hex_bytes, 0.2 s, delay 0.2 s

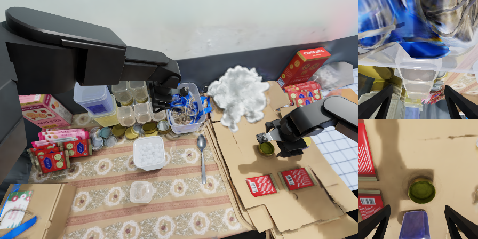R 340 539 211, -1 100 -1, -18 1 98, 78. L -100 518 377, -42 90 -3, 20 6 -98, 75. Base. Camera 629, 0 86 50, 100 0 0

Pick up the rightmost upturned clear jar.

80080080080080080033F80480C82A80280580E3F4800800800
